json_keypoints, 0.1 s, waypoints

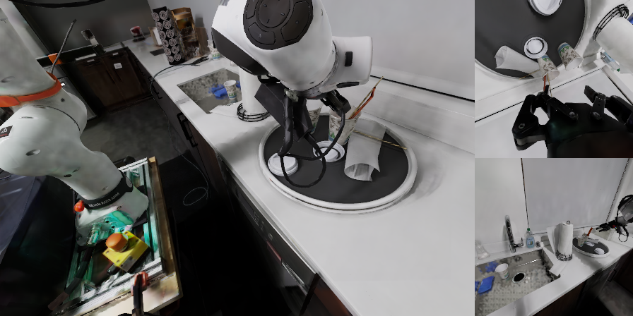R 619 -170 231, 66 41 -63, -15 89 42, 88. Camera 266 -511 477, 20 71 -68, 90 -41 -15
{"arm": {"points": [539.9, -218.4, 306.9, 627.2, -217.7, 208.5, 611.4, -121.5, 254.0]}}

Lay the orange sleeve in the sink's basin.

{"arm": {"points": [559.1, -260.1, 290.4, 660.6, -255.7, 206.9, 635.2, -160.6, 250.4]}}
